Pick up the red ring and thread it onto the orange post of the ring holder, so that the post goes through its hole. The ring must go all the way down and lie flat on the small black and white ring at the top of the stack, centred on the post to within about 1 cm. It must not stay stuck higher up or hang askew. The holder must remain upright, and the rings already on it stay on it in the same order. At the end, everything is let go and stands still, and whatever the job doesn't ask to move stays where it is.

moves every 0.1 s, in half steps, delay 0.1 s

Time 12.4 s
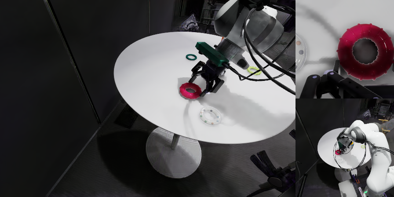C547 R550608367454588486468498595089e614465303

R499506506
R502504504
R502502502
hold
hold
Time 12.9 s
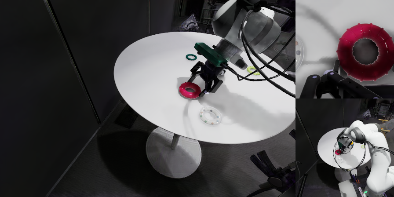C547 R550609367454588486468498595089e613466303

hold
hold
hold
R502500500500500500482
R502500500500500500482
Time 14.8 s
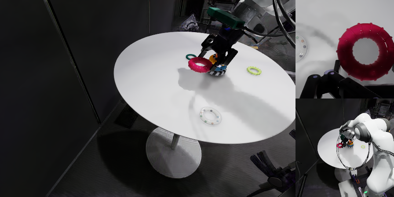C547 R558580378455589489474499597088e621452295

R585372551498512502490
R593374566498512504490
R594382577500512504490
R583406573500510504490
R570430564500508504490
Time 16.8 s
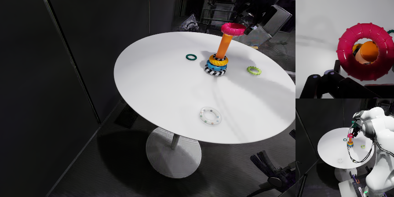C547 R591558404455589494487500599088e632450298

R495484508502496504490
R495484506501496506490
R495484506501496506490
R496486504
R496490504
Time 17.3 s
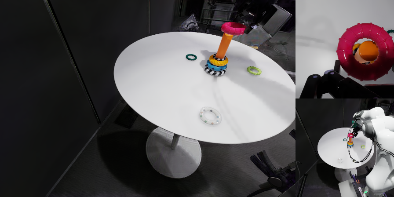C547 R592557405454589494487500599088e632451299

R494494501
R492498499
R492500499
R494500499
hold
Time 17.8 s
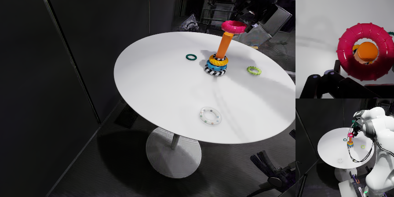C547 R591556405453588494485499599088e633451299

hold
hold
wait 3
R499506508
R496512516
R496516518
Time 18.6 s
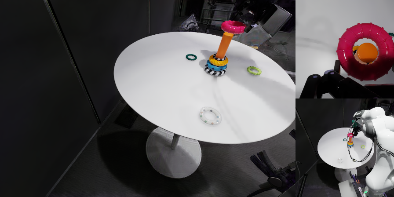C547 R591557405453588494486499599088e633451299

R496520520
R496526516
R497532514
R499546512
R499556514
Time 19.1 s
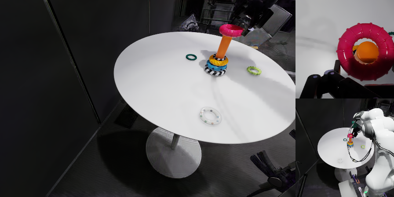C547 R590562406452588493485500599088e632454302

R499574514
R499586512
R499586512
R501564512
R501552512
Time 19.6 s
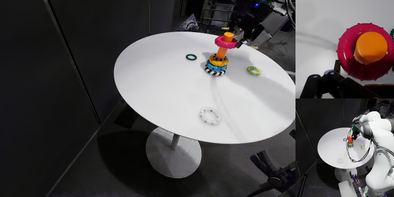C547 R590575406452588493485500599088e631458306

R499540514
R499536514
R499532514
R499530512
R499524512
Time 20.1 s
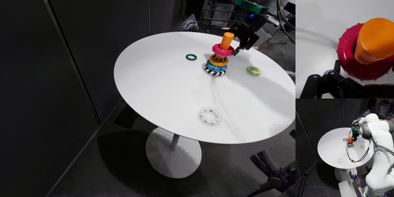C547 R590583406452588493486500599088e630462309

R499522512
R499520512
R499520512
R499520512
R499514512
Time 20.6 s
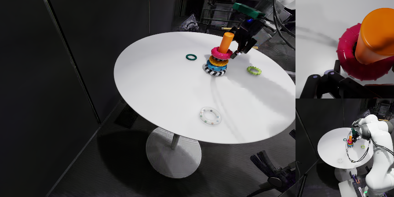C547 R590587406452588493486500599088e630464310

R497510512
R497504510
R497504510
R499502510
R499502510
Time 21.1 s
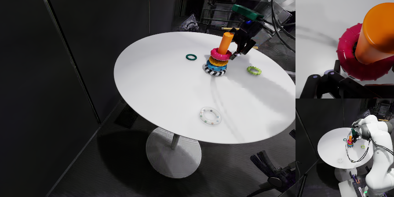C547 R590587407452588493486500599088e630465310

R499502508
R499502506
hold
hold
hold
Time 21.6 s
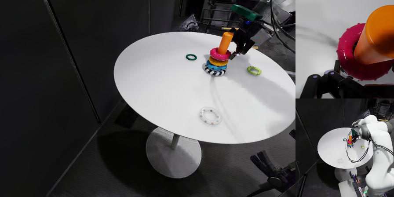C547 R590588408453588494486499599088e630465311

hold
hold
R506508503500500498514
R510516505
R512524505
R510528505
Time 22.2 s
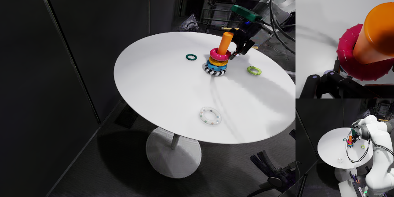C547 R591589408453588494486499599089e630466311

R508528503
R506524503
R504524500
R504524500
R508522501
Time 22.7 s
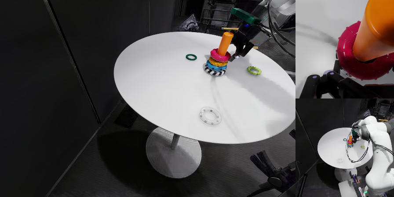C547 R591591408453588494486499599089e630467312

R514522500
R512520499
R512520499
R508520499
R506520499
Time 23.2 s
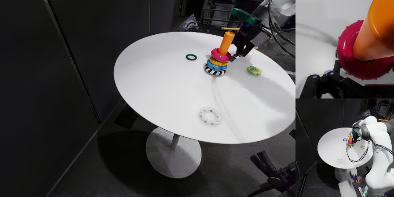C547 R592591409453588494486499599089e630468312

R506518499
R504518498
R504516498
R502510498
hold
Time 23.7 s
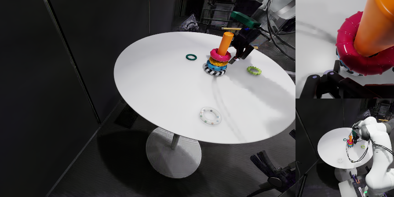C547 R594596408454589494486499599089e630469313

R496484504
R496482504
R496484500
R499488494
R499492492
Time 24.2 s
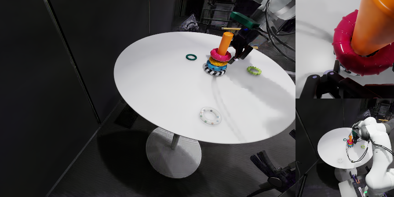C547 R593595410454589495486498599089e630470313

R499492490
R499494490
R499496490
R501498490
R503500490
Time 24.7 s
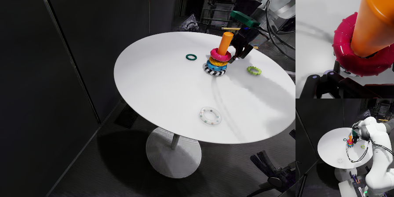C547 R593594409453588495485498599089e630469313

R503500492
R503500494
hold
hold
hold
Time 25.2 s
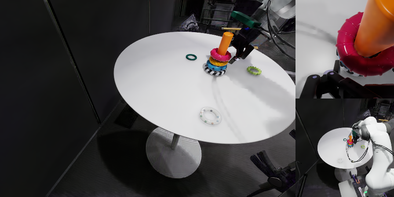C547 R593594408453588494486499599089e630469313

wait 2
R510498505
R517496506
R533478508
R545462509
R555424508
R560394504
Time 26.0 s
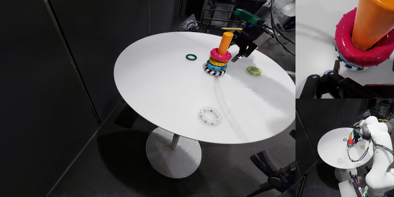C547 R598590410452588495488499599089e633466312

R554376502
R545370497
R529410491498498496500
R517454488497498494500
R511492487497498494500
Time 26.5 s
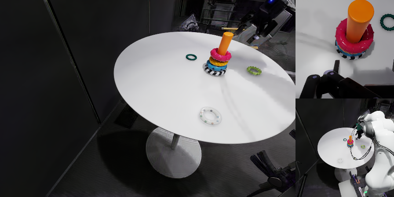C547 R604568412450587496487497599089e636458307

R511514491495498491500
R511518493497498492500
R508514497497498492500
R506510501499500494500
R502506504
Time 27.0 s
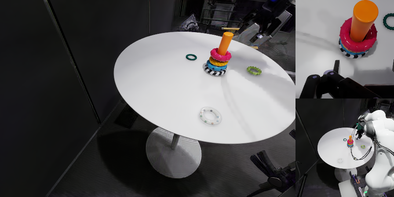C547 R605569410452588494486499599089e637457306

R499504506
R501504506
R501504508
R501502508
R501502508
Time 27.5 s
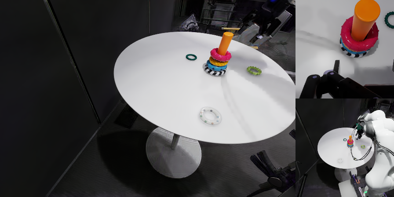C547 R605569409453588494486500599089e636457306

R499500508
R499500508
R499500506
R500500504
hold
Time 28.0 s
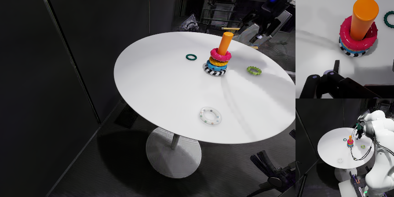C547 R605569410453588494486499599089e636457306

hold
hold
hold
hold
hold
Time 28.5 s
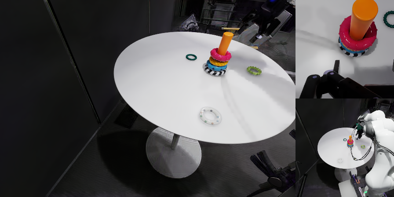C547 R606569410453588494486499599089e636457306

hold
hold
hold
hold
hold
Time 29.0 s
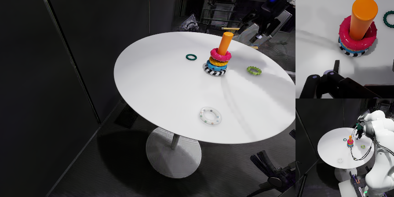C547 R606569410453588494486499599089e636457306

hold
hold
hold
hold
hold
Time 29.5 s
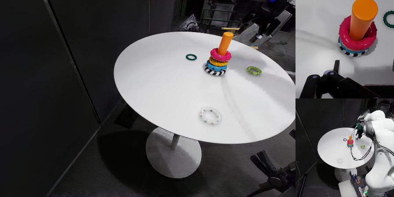C547 R606569410453588494486499599089e636457306

done
